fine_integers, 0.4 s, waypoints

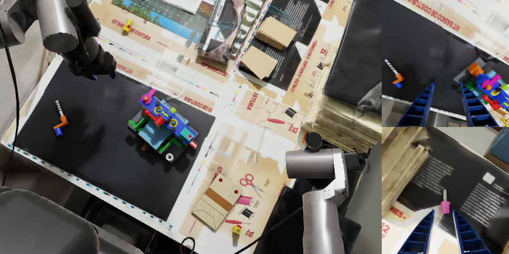R 474 -488 40, 24 -36 -90, -84 -55 -1, 33. L 407 202 167, -2 -9 -100, 50 -86 6, 46. Camera 229 -168 971, 19 10 -98, 44 -90 0
47417,-48828,4014,25353,-13681,5761,3332,40676,20228,16741,29591,7937,-623,4566

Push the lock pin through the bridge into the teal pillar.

47816,-49752,1804,25327,-13708,5709,3294,40671,20214,16734,29603,7934,-628,4614
